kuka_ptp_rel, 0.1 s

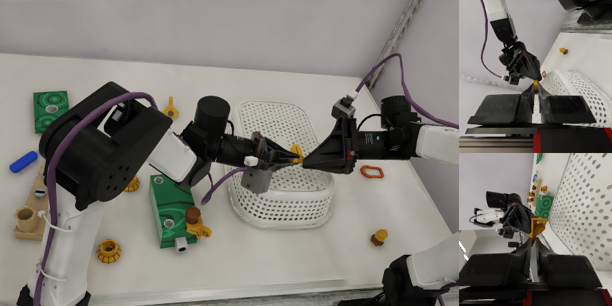R joints -5 79 44 -21 -72 20, 254 -157 174, 24 93 -27, 18 -31 -93, 11. L joints -44 110 54 54 63 63, 252 -122 177, -28 -96 0, -46 14 -88, 8. Camera -249 190 731, 66 -24 -71, -15 -97 19

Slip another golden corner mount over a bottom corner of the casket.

R: PTP_REL {A1 -0.13, A2 -0.12, A3 -0.59, A4 0.89, A5 -0.48, A6 0.53}
R: GRIP(30.9)
L: PTP_REL {A1 0.11, A2 0.03, A3 -0.25, A4 0.26, A5 0.11, A6 0.01}
L: GRIP(0.0)
